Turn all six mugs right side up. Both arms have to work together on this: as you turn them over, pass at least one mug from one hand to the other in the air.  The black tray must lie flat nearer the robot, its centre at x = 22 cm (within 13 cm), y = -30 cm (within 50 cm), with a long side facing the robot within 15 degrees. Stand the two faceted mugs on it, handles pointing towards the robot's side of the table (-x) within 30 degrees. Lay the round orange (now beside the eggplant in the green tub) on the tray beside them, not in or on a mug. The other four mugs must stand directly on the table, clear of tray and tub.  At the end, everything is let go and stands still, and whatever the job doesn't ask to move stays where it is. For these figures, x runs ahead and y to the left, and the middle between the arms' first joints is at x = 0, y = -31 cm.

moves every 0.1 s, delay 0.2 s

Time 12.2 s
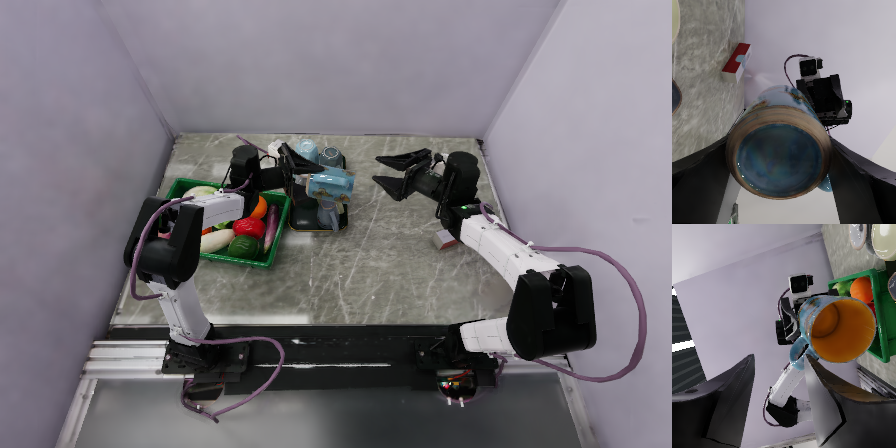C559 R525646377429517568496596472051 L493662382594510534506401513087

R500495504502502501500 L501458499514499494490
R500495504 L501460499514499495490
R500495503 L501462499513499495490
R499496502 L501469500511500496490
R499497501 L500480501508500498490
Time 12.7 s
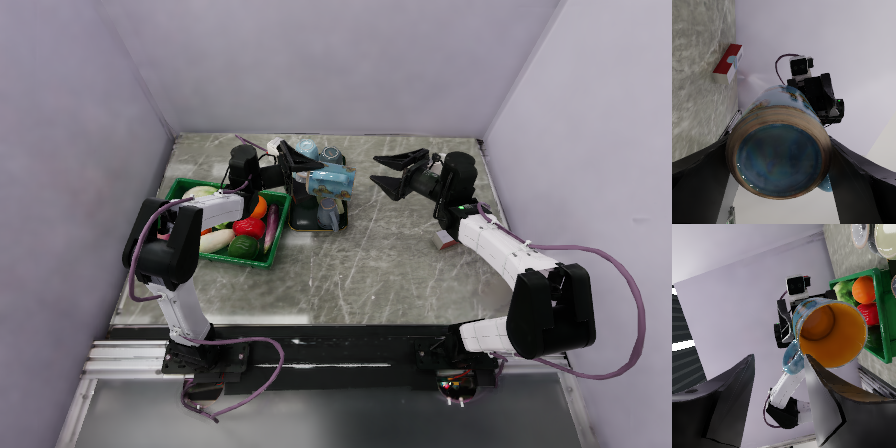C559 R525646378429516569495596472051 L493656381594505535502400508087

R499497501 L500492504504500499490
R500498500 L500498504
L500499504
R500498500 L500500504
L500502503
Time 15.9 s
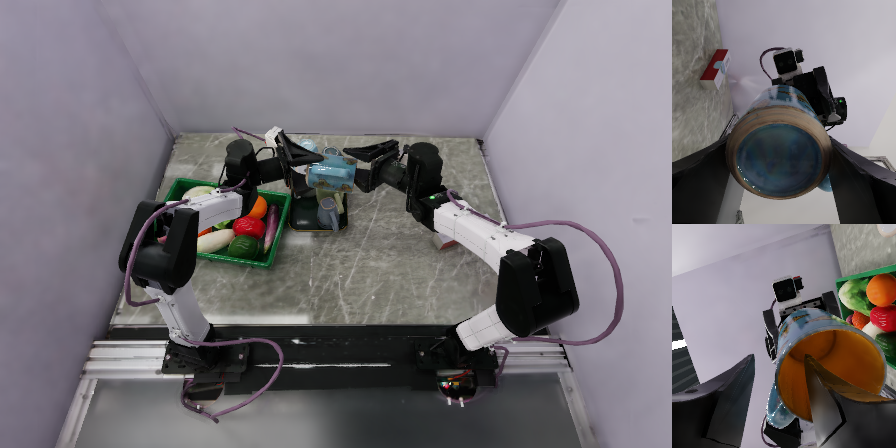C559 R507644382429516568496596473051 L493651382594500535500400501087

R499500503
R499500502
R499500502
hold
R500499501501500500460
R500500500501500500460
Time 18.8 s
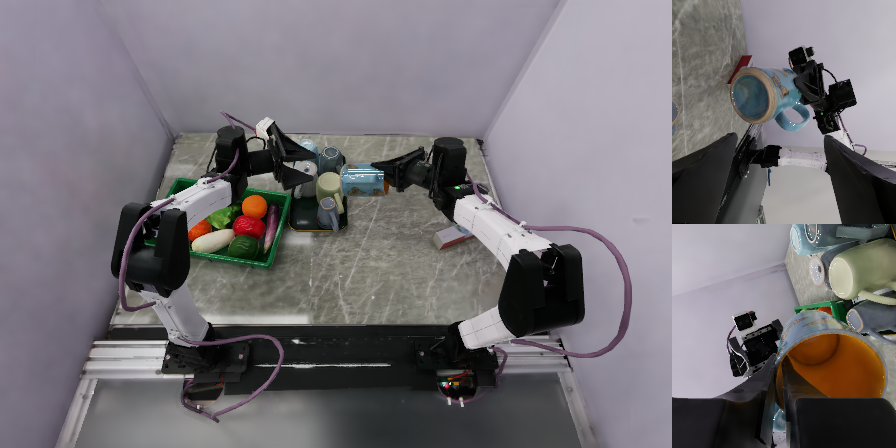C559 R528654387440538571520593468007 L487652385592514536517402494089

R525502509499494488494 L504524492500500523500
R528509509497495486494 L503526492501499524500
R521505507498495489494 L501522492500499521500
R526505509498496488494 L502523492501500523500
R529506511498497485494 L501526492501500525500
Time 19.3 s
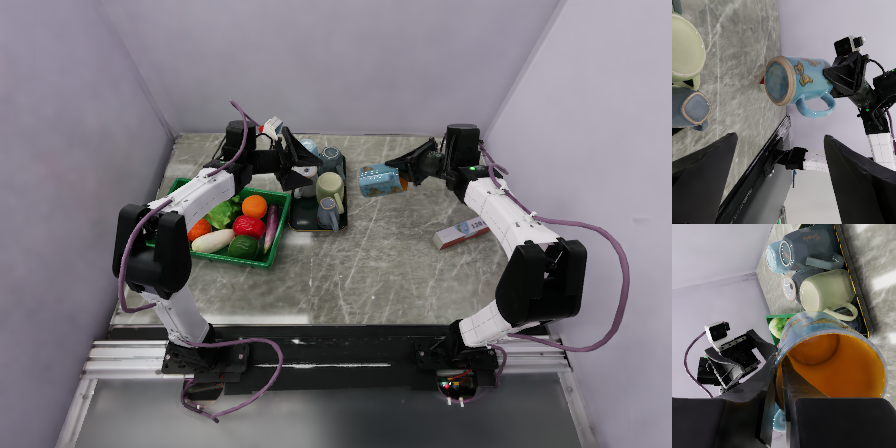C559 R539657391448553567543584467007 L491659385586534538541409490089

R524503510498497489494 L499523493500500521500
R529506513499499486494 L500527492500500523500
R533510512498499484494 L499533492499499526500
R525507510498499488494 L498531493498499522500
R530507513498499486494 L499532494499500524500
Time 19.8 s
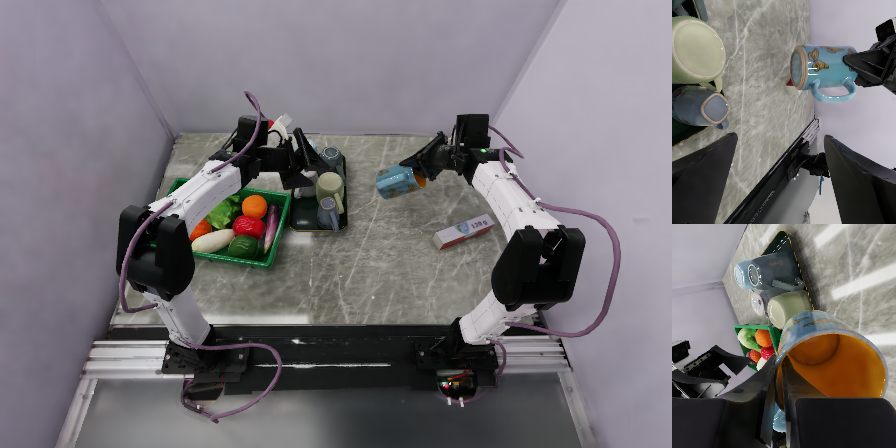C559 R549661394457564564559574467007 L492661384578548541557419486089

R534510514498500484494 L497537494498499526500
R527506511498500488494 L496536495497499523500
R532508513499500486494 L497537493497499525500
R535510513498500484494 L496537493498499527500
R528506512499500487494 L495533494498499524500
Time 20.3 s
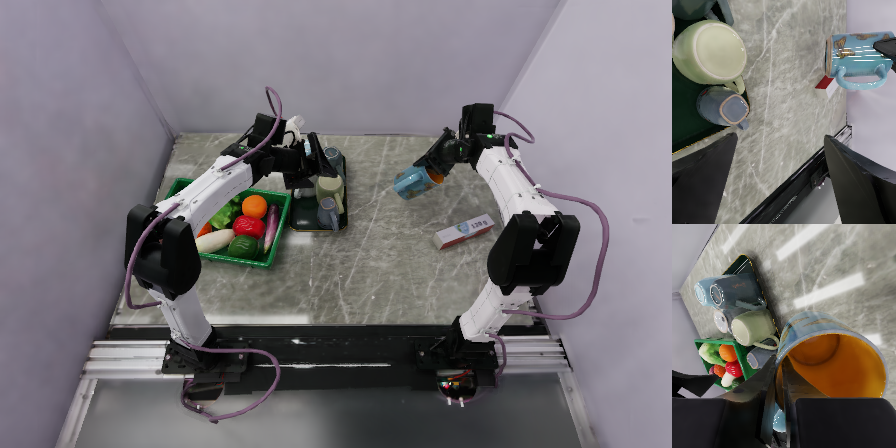C559 R560666398471573562574558466007 L495665384566561544573434483089

R533508515499501485494 L496534493498500526500
R536511514498501483494 L494535493498499528500
R530507512499501486494 L492532494498499524500
R535509515499502484494 L492533492498500526500
R539510514499502482494 L491534491498499528500
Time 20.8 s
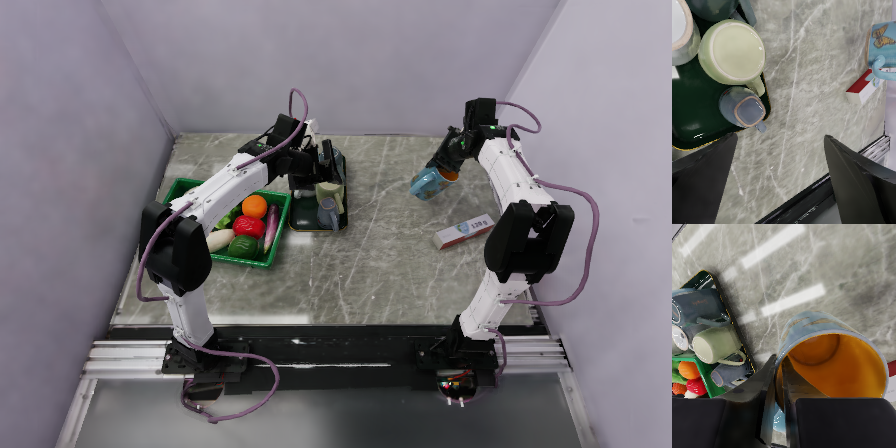C559 R572672403488580559586538466007 L498671384549573548587454481089

R532506513499502486494 L491530494498499525500
R536508515500502484494 L492531492498500526500
R536508513499502484494 L489531491498499526500
R534506513500502484494 L488529493498499525500
R531508513500502486494 L489529493498499524500
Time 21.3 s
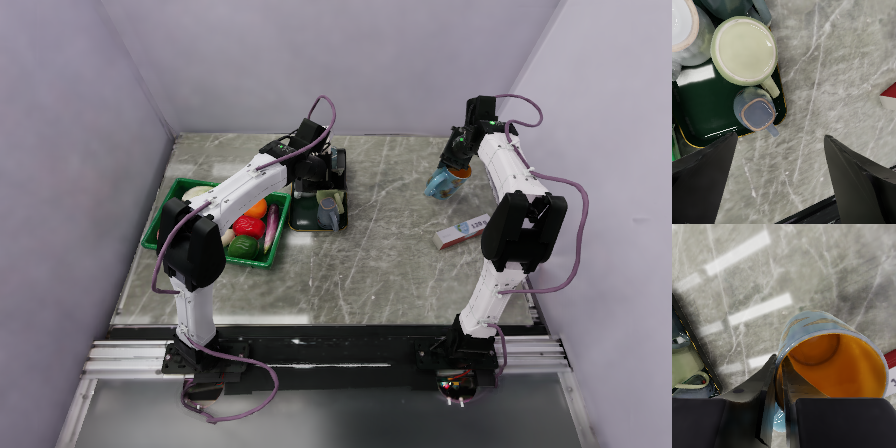C559 R581676407501582557592522467007 L499675384535579550594471480089

R527508510501503488494 L488528493498500522500
R523507511502503491494 L487527493497500520500
R521505512503503492494 L487525492497500518500
R519504512504503494494 L487522493497500517500
R517503511504504495494 L488519492497500515500
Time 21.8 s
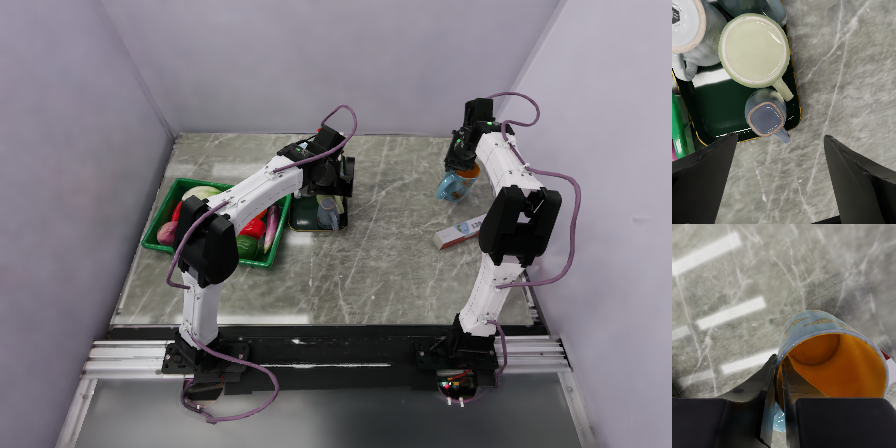C559 R588681409512583554595507469007 L500681385521582553597487480089

R514504509503504496494 L489519492497500513500
R512506508503504497494 L489520493496500512500
R511509507503504498494 L489522493496500512500
R510511506502504498494 L490523493496500512500
R510510504502504498494 L490521492496501511500
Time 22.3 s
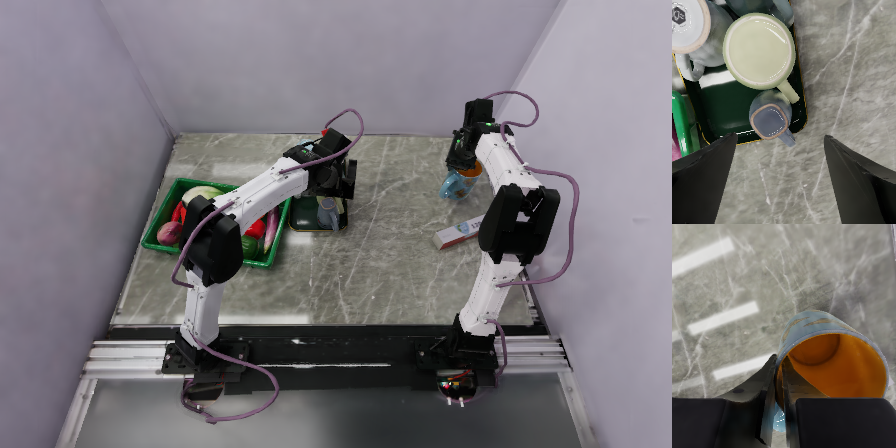C559 R590681410514582555595505469007 L500682385517582554598492481089

R510509503501504499494 L491518492496501510500
R509507503502504499494 L490516492496501509500
R509506503502504499494 L490515492496501509500
R509505503502504499494 L490515492496501509500
R509504503501504499494 L490515492496501509500
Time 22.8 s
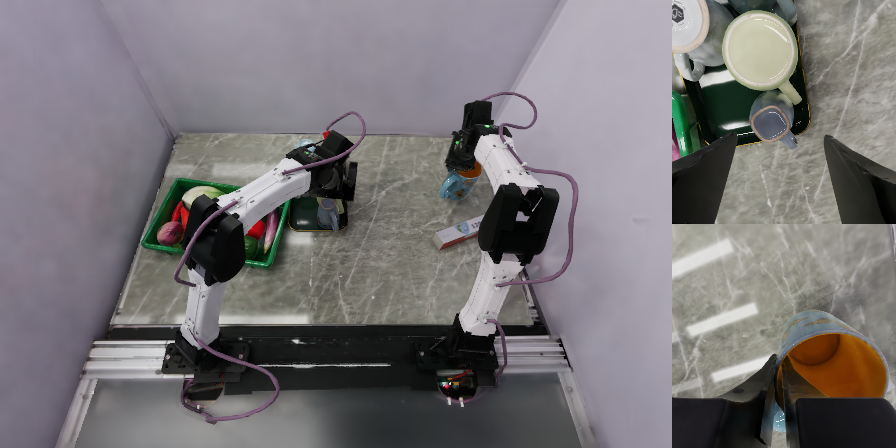C559 R590683410515582556595504469007 L500684385516583554598494481089

R508503503501504499494 L491515492496501509500
R506502503501503500494 L493512493496501507500
R503502502 L495506495498500504500
L497501498
L499497500
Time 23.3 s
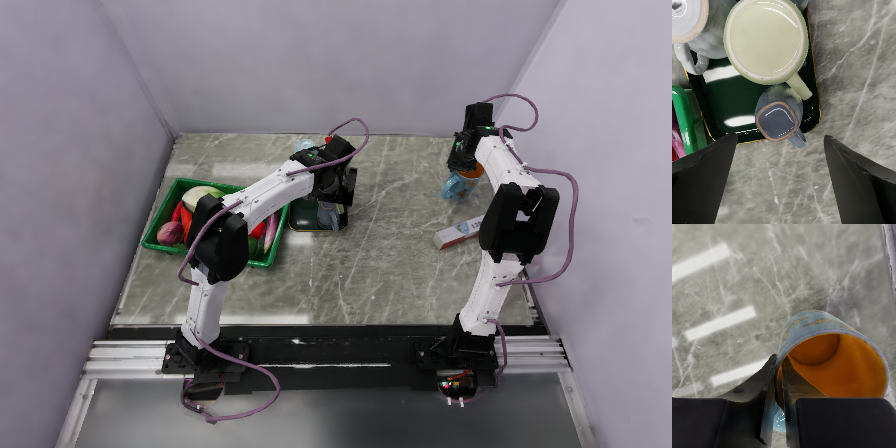C559 R593684411517581556594503467007 L498688383510586550598501480089

R498501499 L500497501
R499501499 L500497500
R499501499 L500497500
L501497500
L500497500
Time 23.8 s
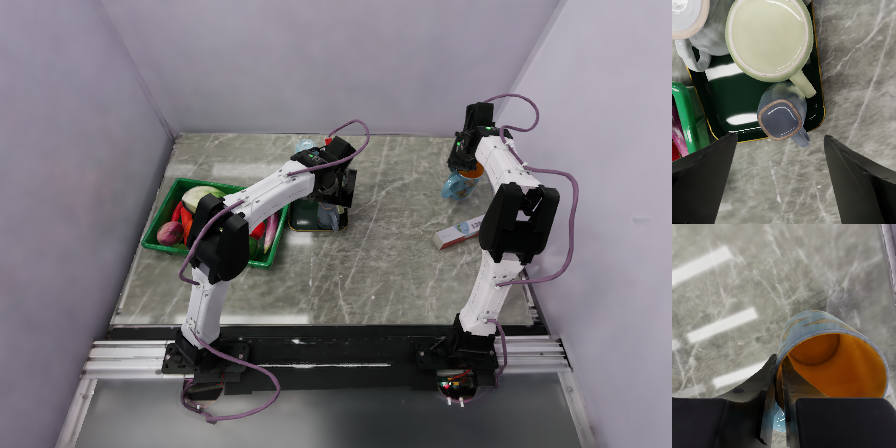C559 R593684411517581556594504466007 L497688383509586550598501480089

L500497500
L500497500
L500497500
L500498500
L500498500
L500498500
L501497500
L501496501
L501496501
L501496501
L501498501
hold
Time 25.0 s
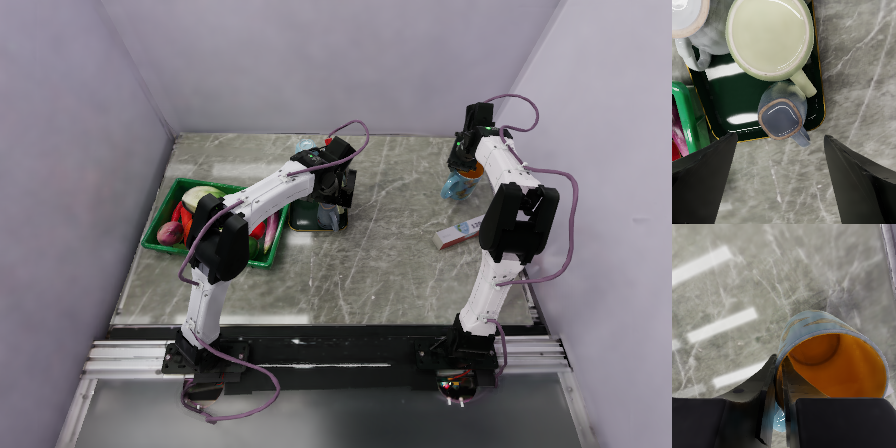C559 R593684411517581556594504466007 L497687383509586551598501480089

hold
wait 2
R499503499 L500505500499500500491
R499506499 L500509501499500500491
R499514499 L500519502499500500494
R499519500 L500528504
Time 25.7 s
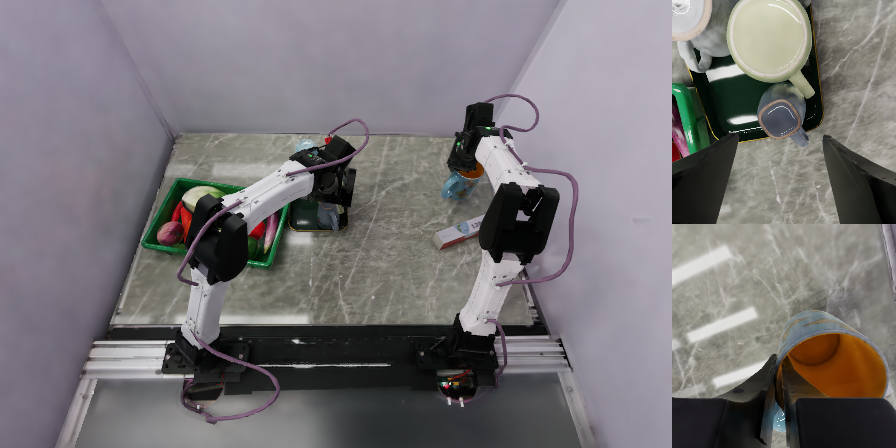C559 R592685411517582555594504466007 L497688383510585551598501480080

R499519503 L501535506
R500516507504500500494 L503537509
R500511509505500499494 L504537510
R500508510505500499494 L504540510
R500504510505500499494 L501539507
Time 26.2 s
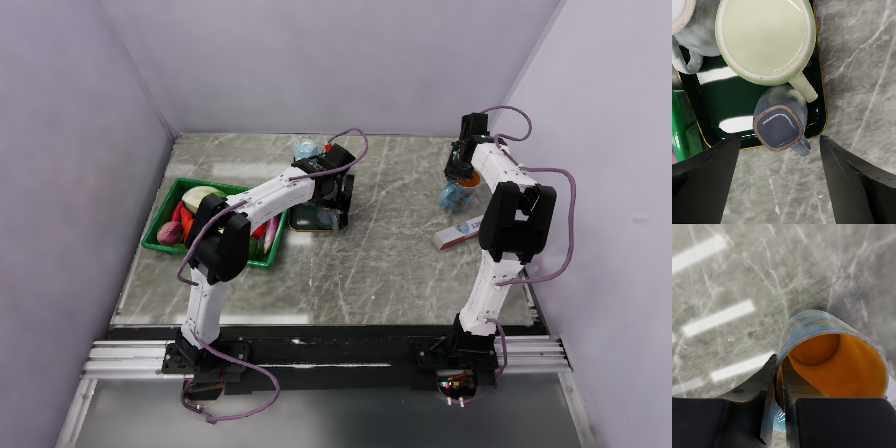C559 R592693408517583553594503466007 L498694384511584553598500480080

R500501509505500499494 L499536505497501502500
R500499508504500499494 L498528504497501502500
R500498507504500499494 L498523504497501502500
R500497507503500500494 L497521503497501502500
R500497507503500500494 L496522502496500503500
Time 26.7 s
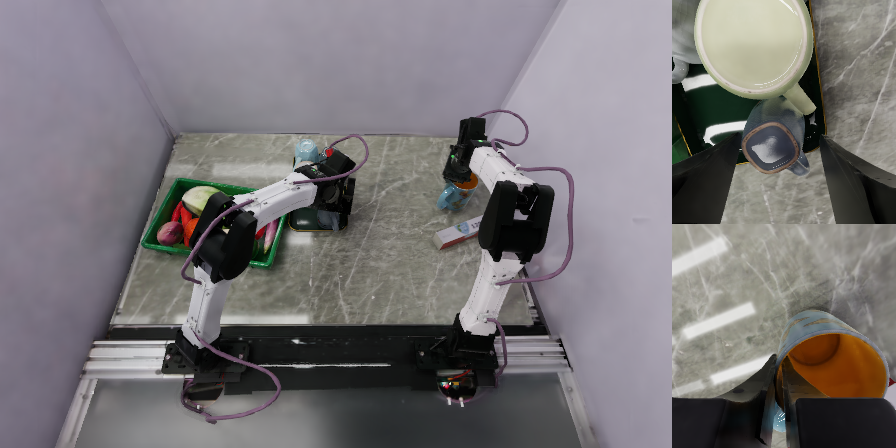C559 R592695409517583554594503466007 L499699385512584554598499480080

R500498506 L496522502496500503500
R500498505 L495522502496500503500
R500498503 L496520501496501503500
R500498502 L497511502
R500498501
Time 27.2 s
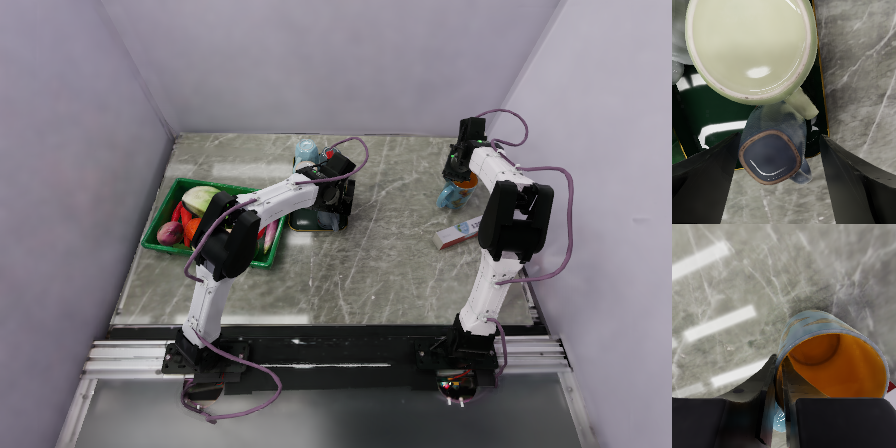C559 R592695411517581555594504466007 L498704385510585551598500481080

L502496501
R500499500500500500536 L502495501501500499460
R500499500500500500536 L502495501501500499460
R499499500500500500530 L502495501501500499460
R499501497 L502495501501500499460
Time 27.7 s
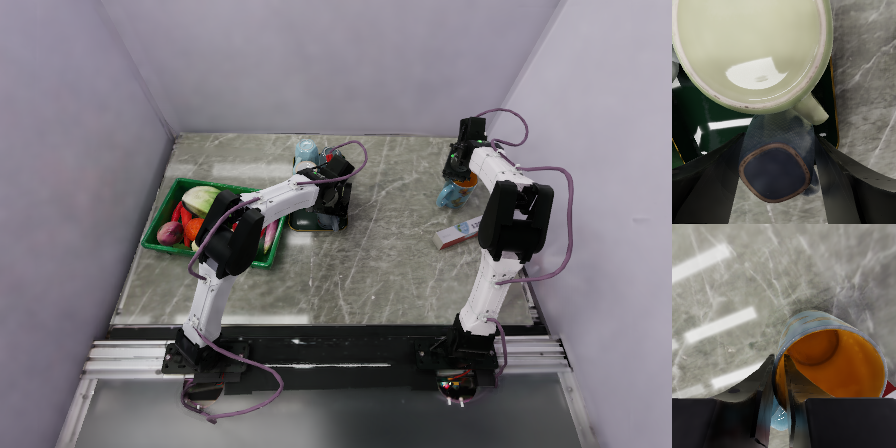C559 R592694412517580557594504466040 L498705385510586550598501479065

R499501496 L502495501501500500460
R499501496 L502495501501500500460
R499501496 L501495501
R499495496 L501491501
R499490496 L501488500
R499474496 L498474496
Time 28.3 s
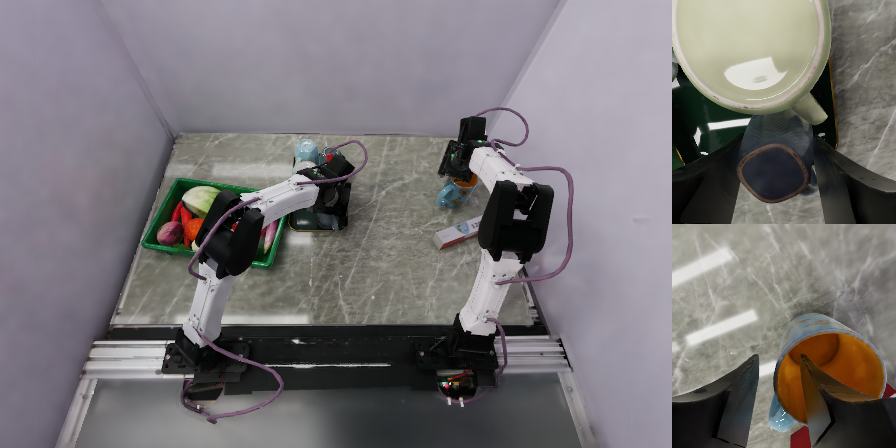C559 R592694412517580557594504466042 L498705385510586550598501479065

R499461496 L494462492
R493456493498500504500 L490450486501499498490
R488458488498500508500 L488437483502499495490
R475470479495500516508 L493436486502499487490
R465480472494500522508 L497444488501498480490
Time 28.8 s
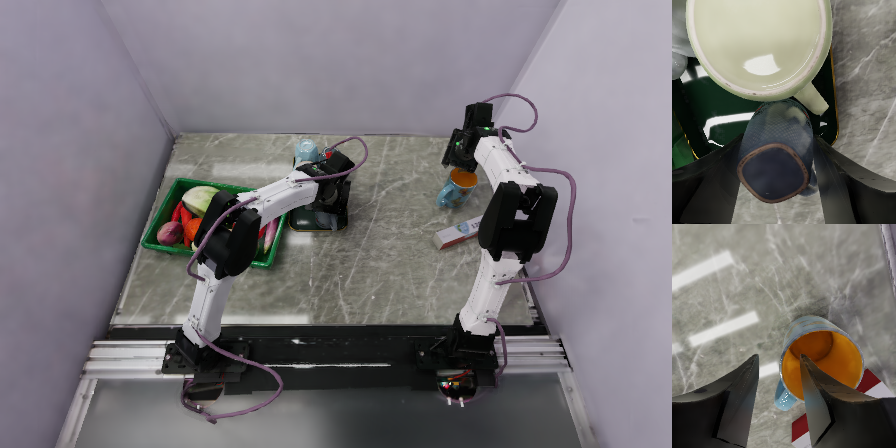C559 R593681414517579558594505465042 L496699383509587548598502479065

R458483470494501527506 L499461491499497475490
R454482471495501530500 L498478491496497474490
R452482471496501531500 L502486492495497472490
R450485470495501532500 L508483495496498470490
R449488469494500533500 L512476497498498467490
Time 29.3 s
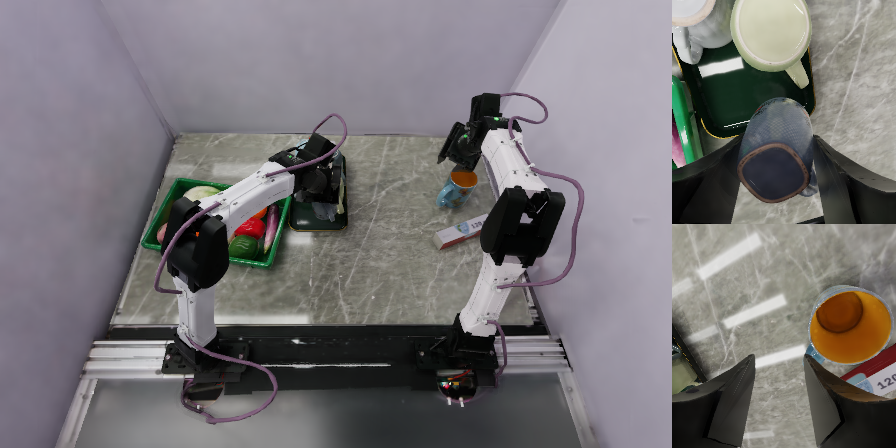C559 R582674408497583556588528462050 L494685380526584547596480483065

R449490469494500533500 L514469498500498465490
R449490470494500534500 L515466498501498465490
R449489471494500534500 L515465498501498465490
R450484475497501533500 L516465499501499464490
R450481478498500533500 L515466498501499464490
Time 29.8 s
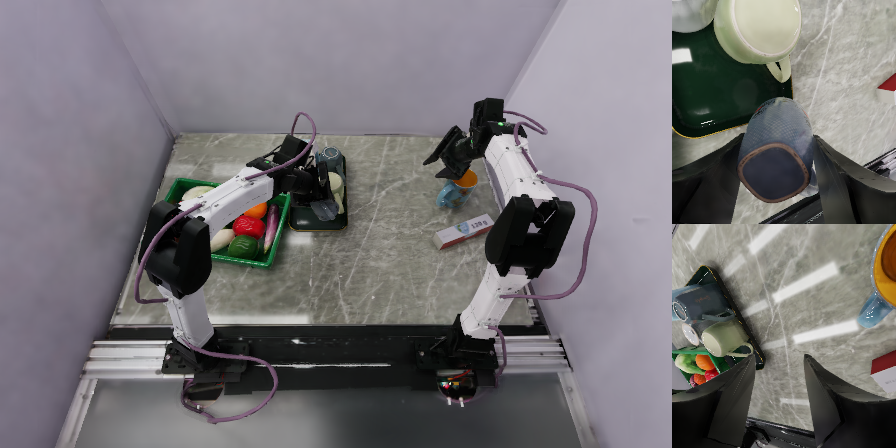C559 R568671398471581551572554456050 L494681379549575545586450490065

R449480478499500533500 L514465498501499464490
R449478479499500534500 L513462497502500464490
R450479479499500534500 L514459497502500464490
R450478479499499534500 L513457497503500463490
R451477480500499534500 L512456497503500463490
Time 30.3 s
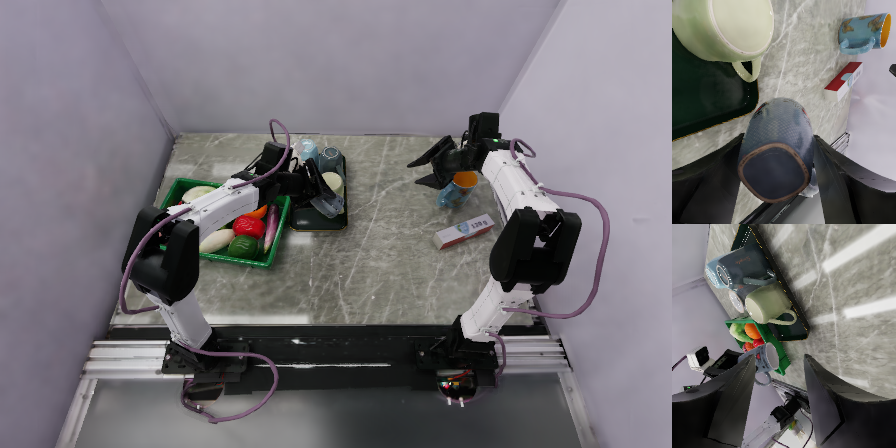C559 R552667391447568551547573451050 L496678379569557545565424498065

R452476479500499534500 L510456496504501464490
R453475479500499534500 L509454495504501464490
R456474481500499532500 L508454495505501465490
R467476486501499525500 L506458494505502472490
R471479490502498520500 L504463494505502476490
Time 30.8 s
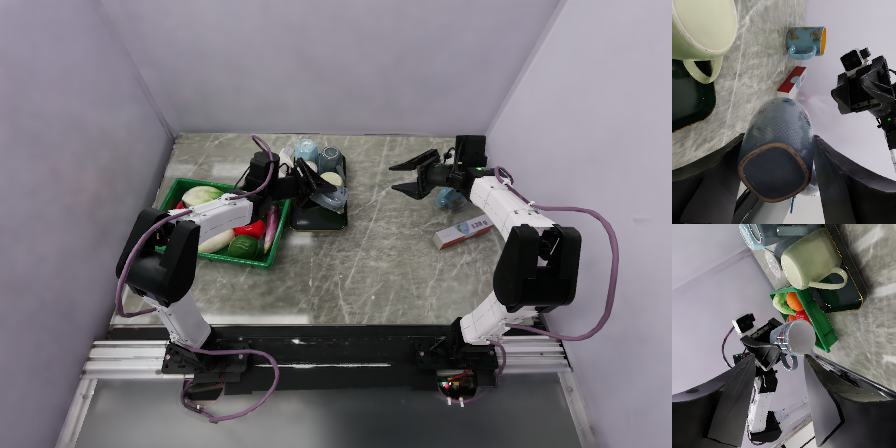C559 R536663384429547552517583448050 L499672379582532548535406504065

R476482492502498516500 L503469495505502480490
R476487490502498513500 L501477494503502482490
R478491489501497511500 L500484494502502484490
R482493489501497509500 L499490494501502487490
R488494491502498506500 L499494494501502490490
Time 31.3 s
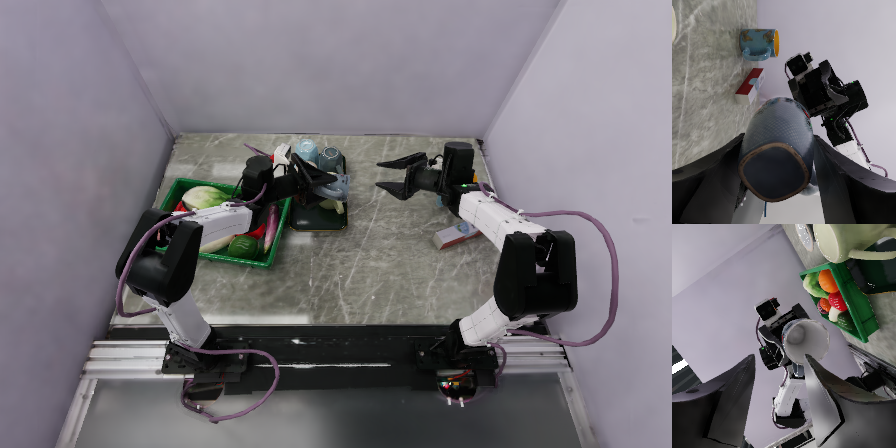C559 R527658383422533553501585448050 L500662379586512549512401502065

R490497492501498504500 L498496494501501492490
R489499492501498503500 L498495495501501492490
R488500492501498502500 L498497495501501492490
R488501493 L498498495501501493490
R491503494 L498500494501501494490
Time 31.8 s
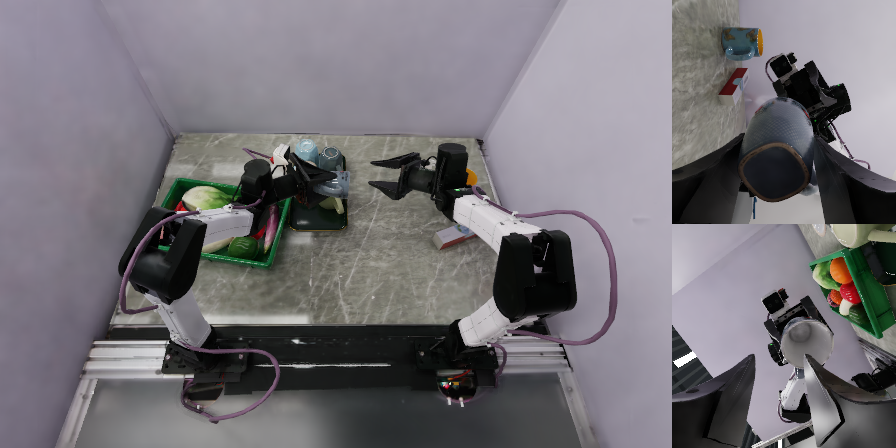C559 R523656382420529553498586449050 L501660379587505549505400502065

R495504495 L498500494501502495490
R497505495 L498500495501502496490
R498505495 L498501495501502497490
R498505495 L498501495
R498505495 L498499497
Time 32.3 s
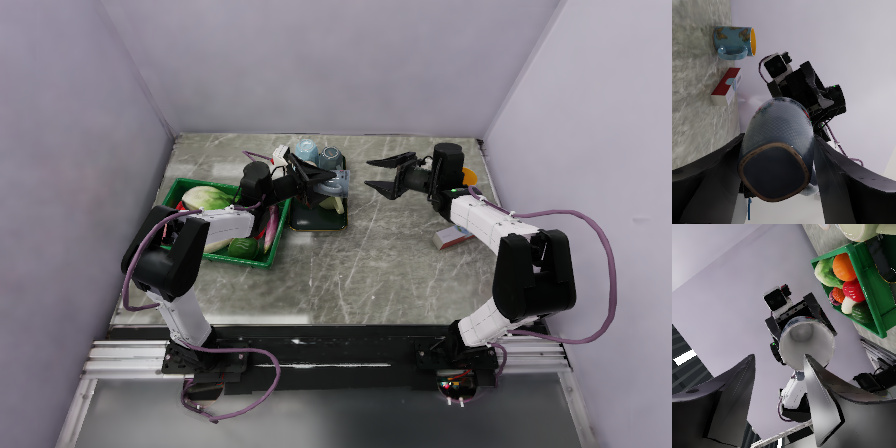C559 R522656382420529553497586449050 L500660378587503549502400503065

R498502496 L499497499
R499500498 L500497500
R500498499
R500498499
hold
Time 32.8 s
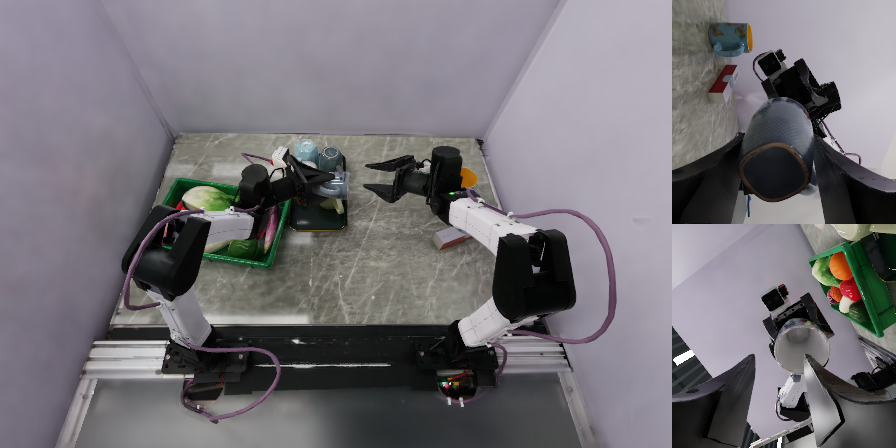C559 R521657381420529552498586449050 L500659377588500548500400501065

hold
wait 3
R496500500
R491498501
R480496501
R472494503
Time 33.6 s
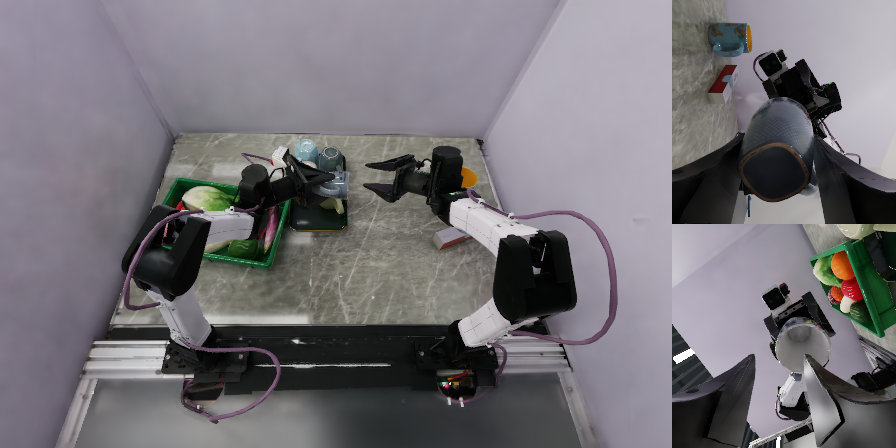C559 R520657380419529552498586449050 L500659377588500548500400501065

R467493506
R466492510
R470493515501503501500
R473497516501504500500
R481499516500504500500
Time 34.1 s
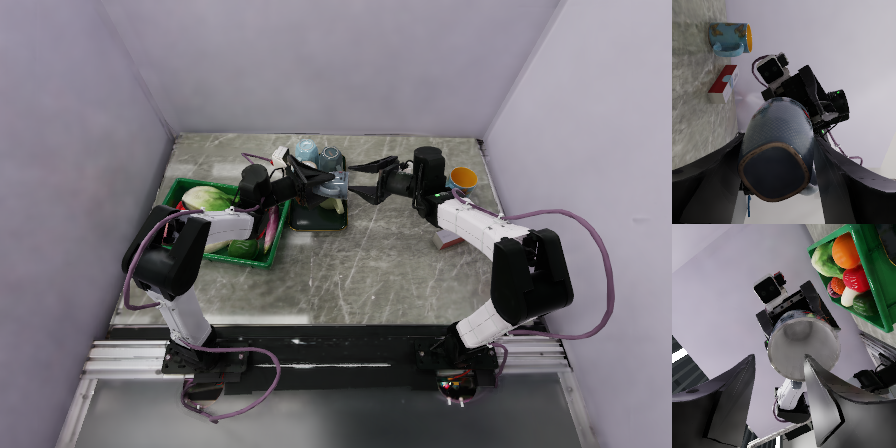C559 R508655378418529550499586449050 L500659377588501548500400501065

R488498515501504500500
R494496514501503501500
R497496513
R497497512
R497497511
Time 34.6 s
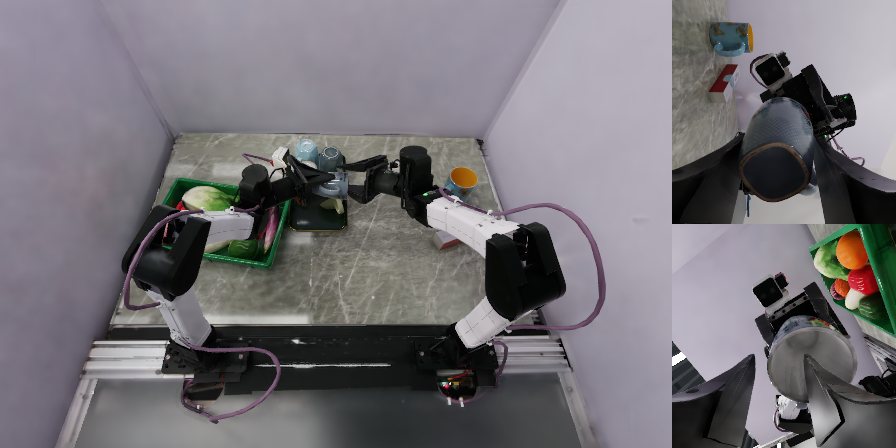C559 R504656379419530551498585448050 L500660377588501548500400502065

R497497511
R497498509
R498499505
R499499502
R500499500501500500460
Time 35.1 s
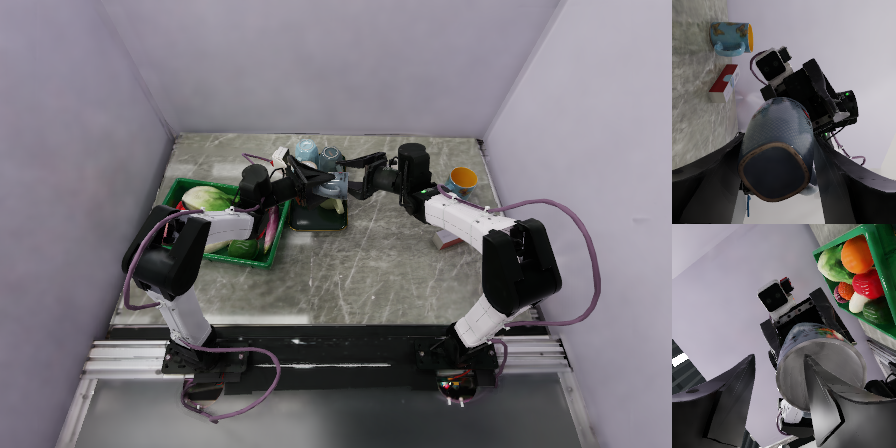C559 R503655381419529552497586448050 L500660377588501548500400502065

R500499500500500500460
R500500500500500500462
R500499500500500500489
R500497500501500500492
R501498500500500500492
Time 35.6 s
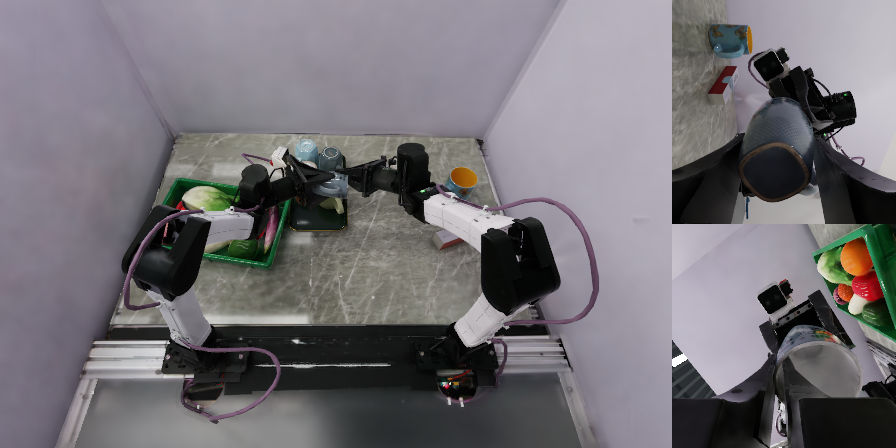C559 R503656382420529552498586449008 L500659378587501549500400502065

R501498500500500500492
R500498499 L500500499501500500516
R500498500 L500500499501500500516
R501498500 L500501499501500500515
R500497499
R500497499
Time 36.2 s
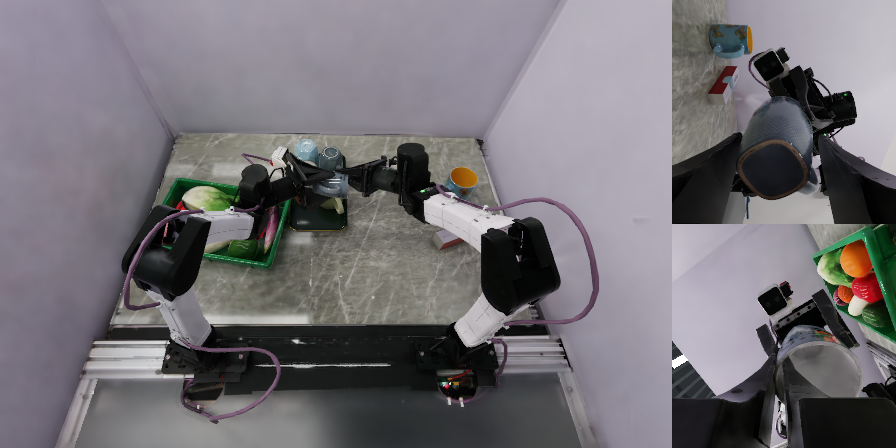C559 R503656382420530552498586448008 L500659378587501549500400501080

R500497499
R500497499
R503497499 L496501500
R506497499 L493502500
R515497498 L485503500
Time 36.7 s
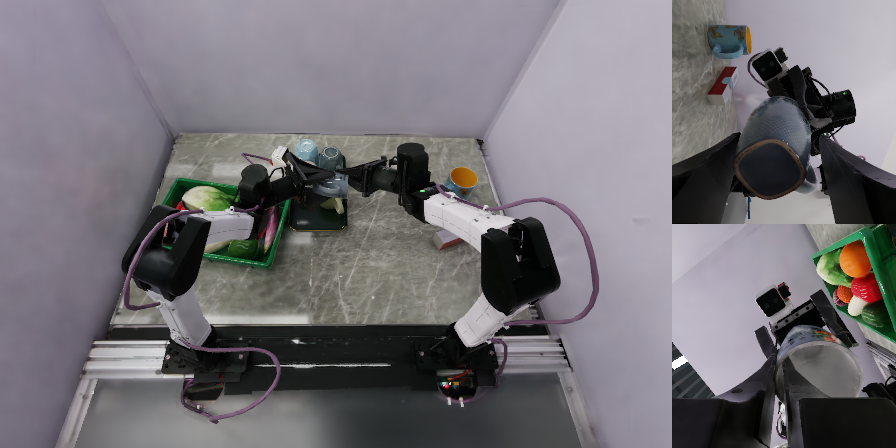C559 R503656382420530552498585448008 L500659378587500549500400500080

R522498497501499499492 L477503501499500502500
R530501502502498495492 L476505504499498507508
R534504505503497490492 L480505505499497511508
R533509509504494483492 L491506505499496518506
R531511513505492478492 L498505507500495522500
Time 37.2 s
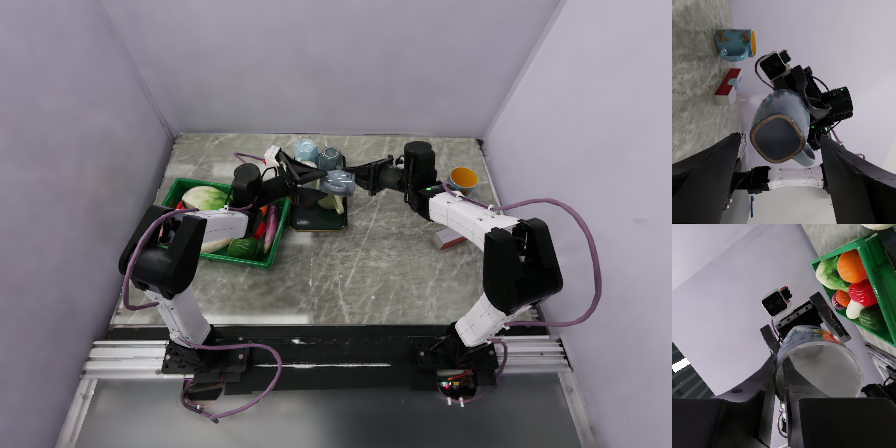C559 R510658385422533554500585448008 L494662380587504550504400501087

R530517515504491474492 L501504512501493526500
R531531516500491471492 L501505515501491528500
R532543514497492470492 L503510512499491530500
R535547514496493469492 L502513510499491531500
R537545515497494468492 L500514510498491531500
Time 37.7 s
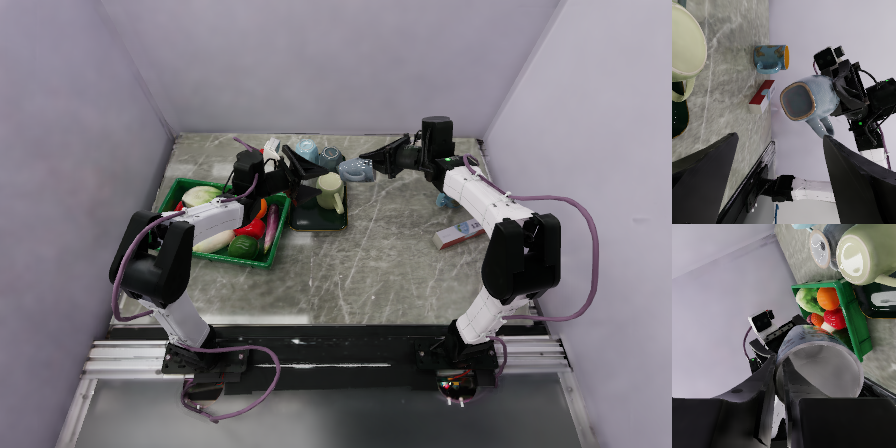C559 R520655394430547554526587458008 L495664384580525555530405499087

R538541516498494468492 L497514511499490531500
R539538516499495468492 L496516511498490531500
R540538516499495468492 L496520511498490532500
R541538515498495468492 L496526511496489533500
R542538517498495468492 L495529511496489533500
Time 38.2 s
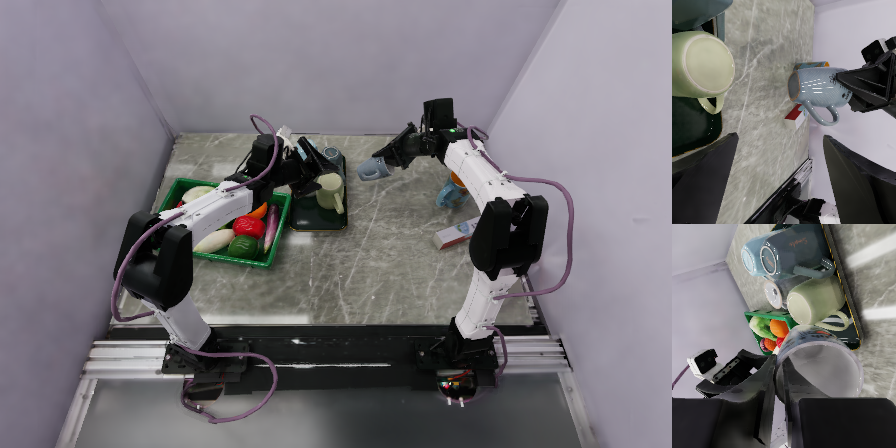C559 R531664404447566553556574463008 L497665389563545563558419499087

R543537517498495468492 L493528510496489533500
R544537516498496468492 L491524510497489533500
R545535516498496468492 L490521510497489533500
R545534516498496467492 L490519510498489533500
R546533518498496467492 L489519509498488534500
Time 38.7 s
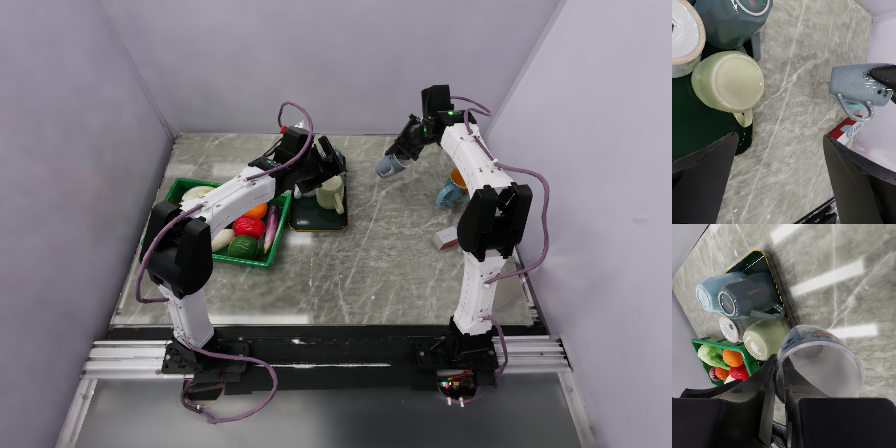C559 R543671414470578554579552468008 L500672394539563567582443506087

R546533518498496467492 L488520507498488534500
R546532517498496467492 L486519506497488534500
R544530514497497469492 L485516504497489532500
R538526509497498474492 L482512502498490527500
R533525506497498479492 L481512499498491524500
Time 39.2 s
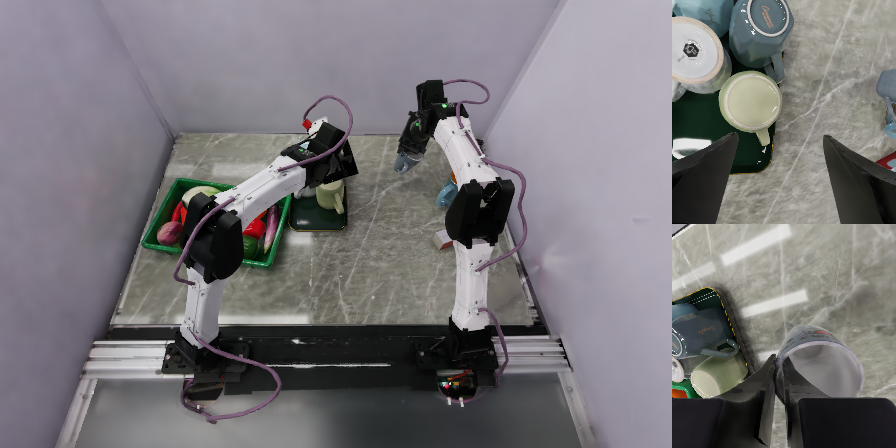C559 R554678424494582557593525474008 L503678400512570570595471513087

R527524503497498482492 L481511497498492521500
R524523504497499485492 L485509499498493519500
R522524505498499487492 L488507498498494516500
R520523505498500488492 L488506497498495515500
R517521504499500490492 L488506495499496513500
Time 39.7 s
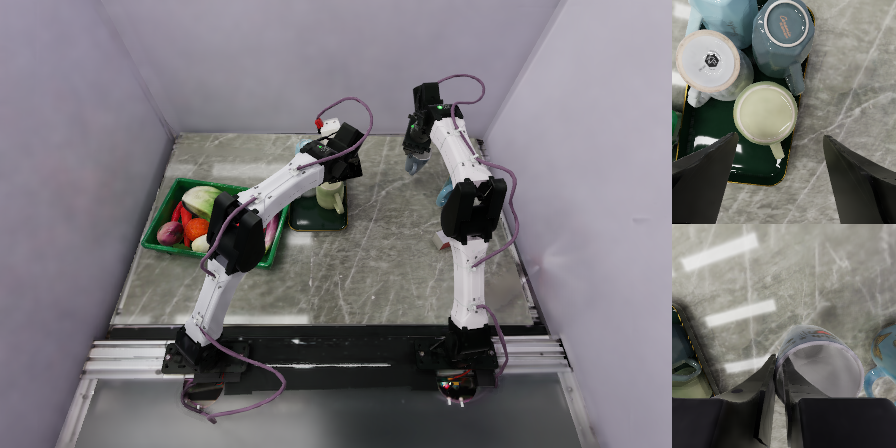C559 R560683426506582556597509477008 L502682402495571570598489519087

R516522502498501491492 L488506495499496511500
R514526500497501493493 L489506496499496510500
R513527498496501493493 L491507496499496509500
R512525498496501494493 L492505496499497508500
R512522497496501494493 L492503495499497507500
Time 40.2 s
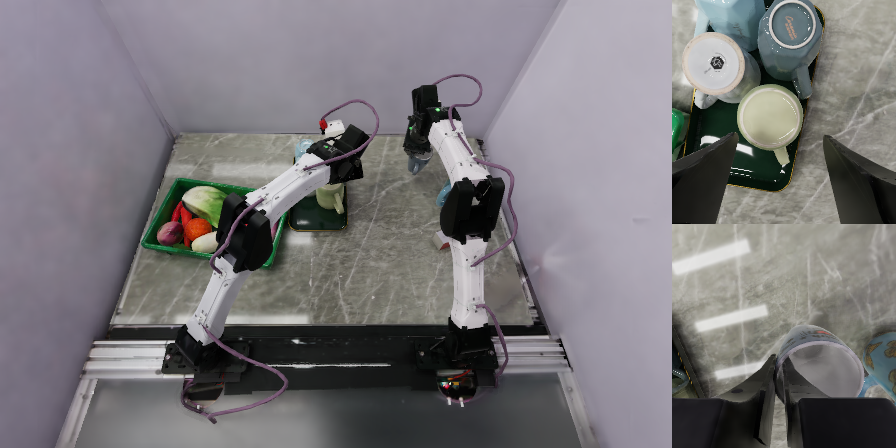C559 R562685428509581558597506477008 L502684403489571570598495520087

R512520497496501494493 L492499495499497506500
R512521497496501494493 L492498495500497506500
R512521496496500495493 L492498495500497506500
R512521496496500495493 L491499495499497506500
R510518496496500495493 L493499495499498505500
